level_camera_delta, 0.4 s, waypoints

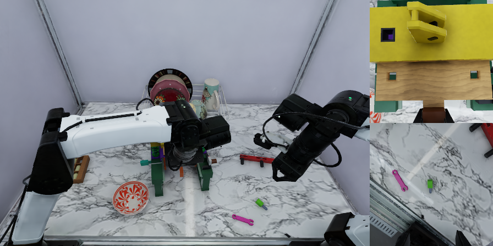R 274 461 339, -12 98 13, 73 0 68, 47. L -2 481 403, -6 88 48, 99 0 14, 20. Camera 652, 1 64 77, 100 -2 0

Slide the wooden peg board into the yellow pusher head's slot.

R500500500500500500501 L498499511501499500480
